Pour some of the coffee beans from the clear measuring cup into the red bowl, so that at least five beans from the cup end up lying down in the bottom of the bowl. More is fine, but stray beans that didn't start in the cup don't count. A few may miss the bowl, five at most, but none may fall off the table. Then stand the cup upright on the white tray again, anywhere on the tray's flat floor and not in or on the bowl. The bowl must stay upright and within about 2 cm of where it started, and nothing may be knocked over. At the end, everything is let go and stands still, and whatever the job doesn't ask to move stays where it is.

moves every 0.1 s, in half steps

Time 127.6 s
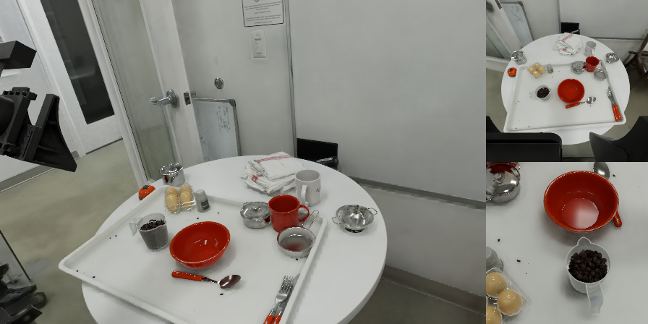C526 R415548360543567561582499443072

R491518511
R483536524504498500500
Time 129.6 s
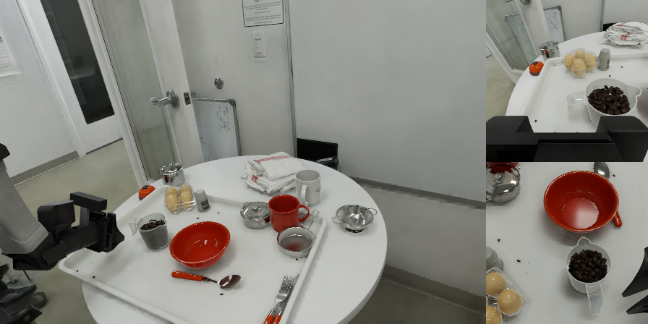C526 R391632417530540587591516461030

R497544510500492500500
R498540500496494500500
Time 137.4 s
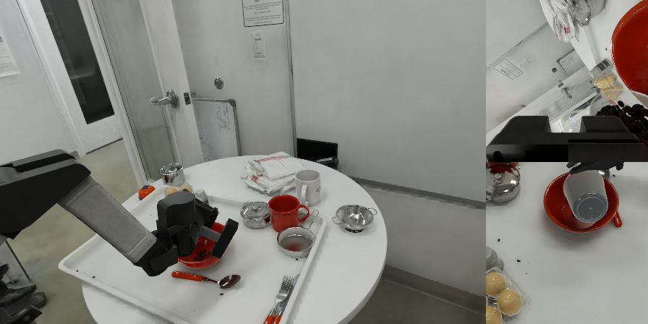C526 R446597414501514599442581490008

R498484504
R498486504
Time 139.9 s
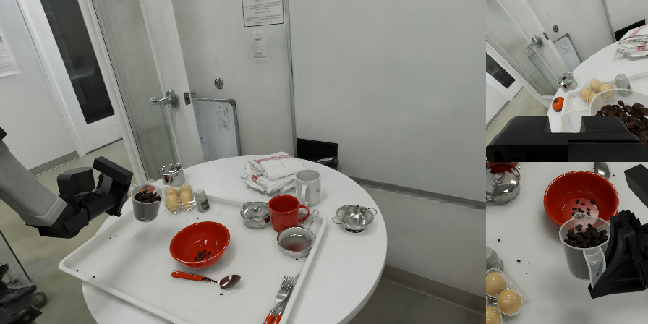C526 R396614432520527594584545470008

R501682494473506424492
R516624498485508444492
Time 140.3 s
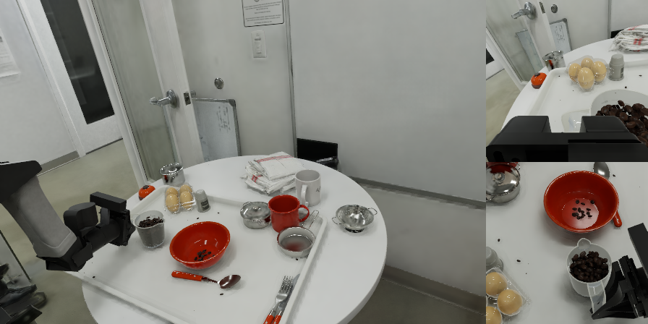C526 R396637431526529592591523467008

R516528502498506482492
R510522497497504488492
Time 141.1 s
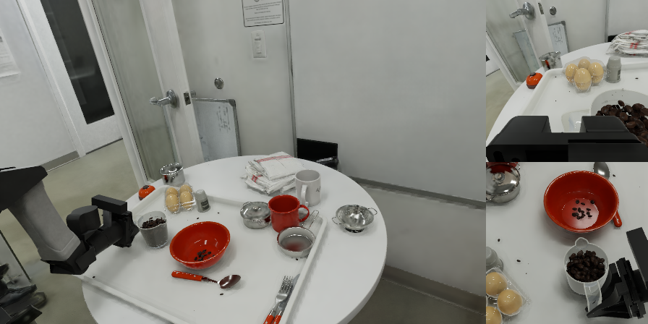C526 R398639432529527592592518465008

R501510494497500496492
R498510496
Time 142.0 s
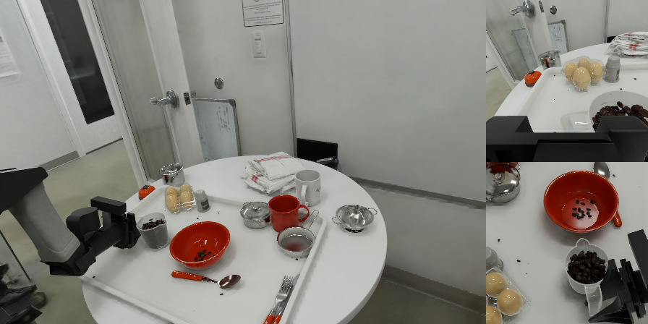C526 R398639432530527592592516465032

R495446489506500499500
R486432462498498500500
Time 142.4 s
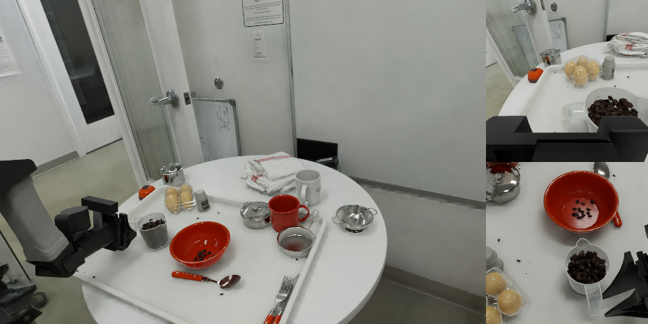C526 R396635423529533590593513465038

R477400437471494492540
R480402445471494490529
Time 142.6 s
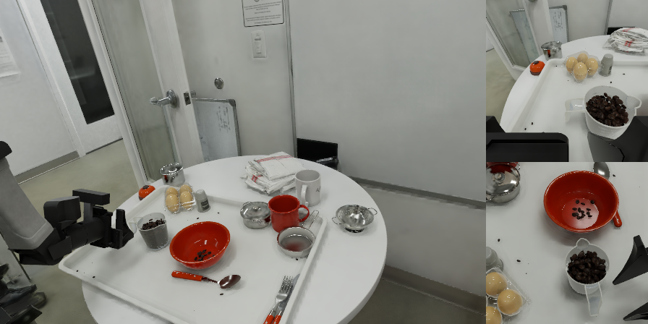C526 R394629417528543586594508466070

R486406452475494491507
R490428465483496494500
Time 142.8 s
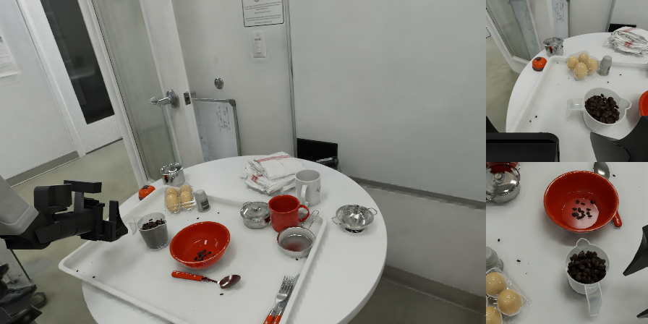C526 R392622413527549583594503467075

R495446473489496495500
R498470482
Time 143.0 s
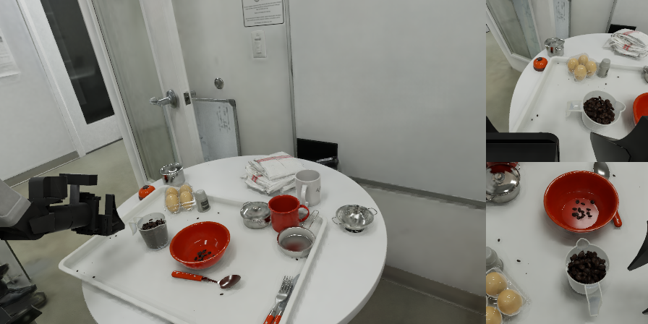C526 R392619412527551582595501468075

R498484484
R498488486
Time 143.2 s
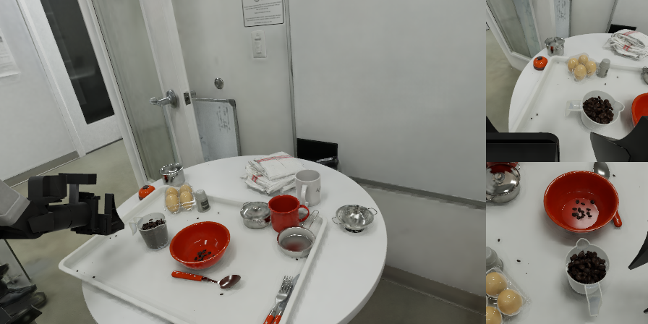C526 R392619412527551582595500468075

R497486488
R497484490
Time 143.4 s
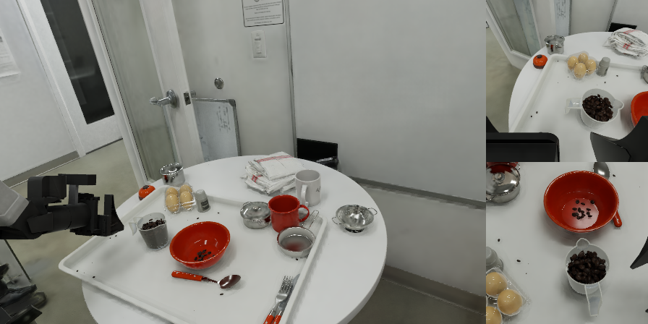C526 R392619411527552581595499469075

R499484494
R498486498
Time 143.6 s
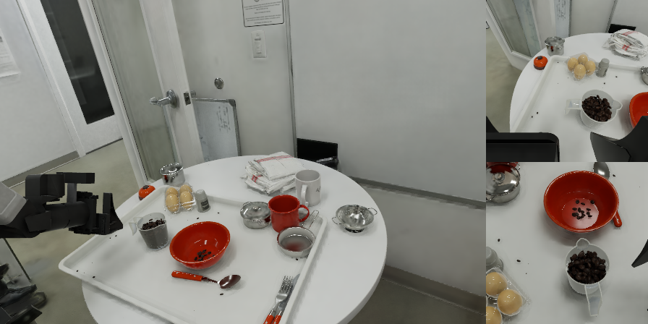C526 R392617411527551581595500469075

R498496498
hold
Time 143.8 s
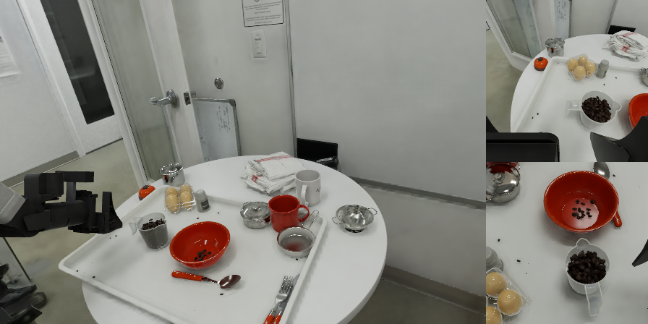C526 R392616411527551582595500469075

R498504498
hold
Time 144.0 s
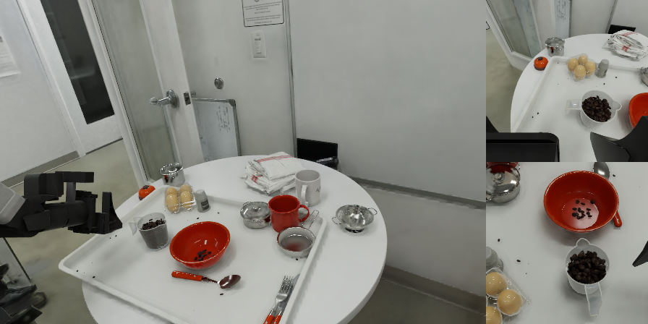C526 R392617411527551581595500469075

hold
hold
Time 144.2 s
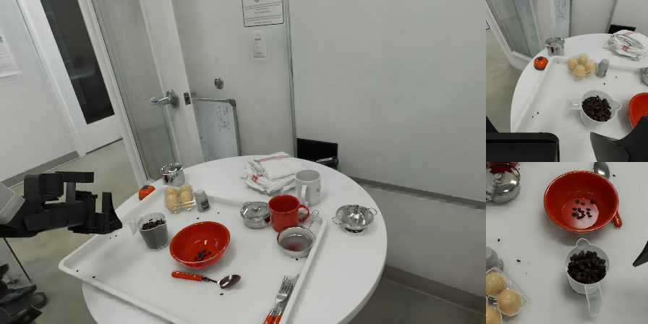C526 R392617411527551581595500469075

hold
hold
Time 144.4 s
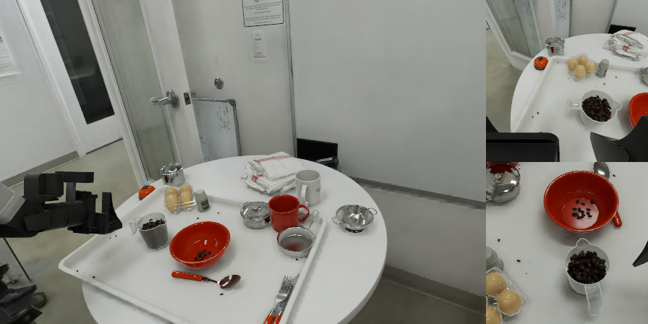C526 R392617411527551581595500469075

hold
hold
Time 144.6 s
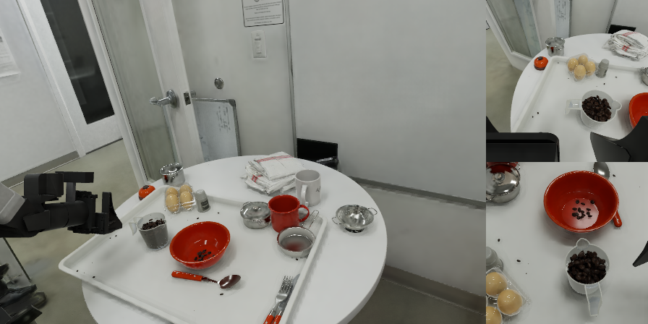C526 R392617411527551581595500469075

hold
hold
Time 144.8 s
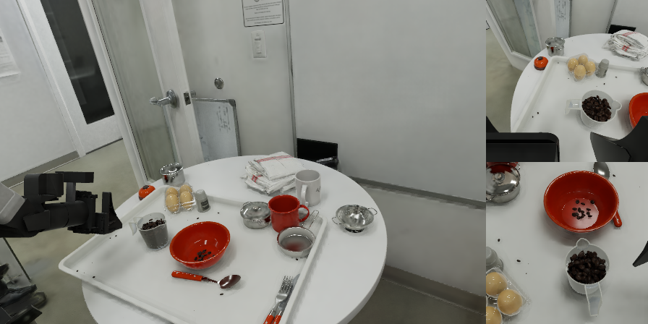C526 R392617411527551581595500469075

done
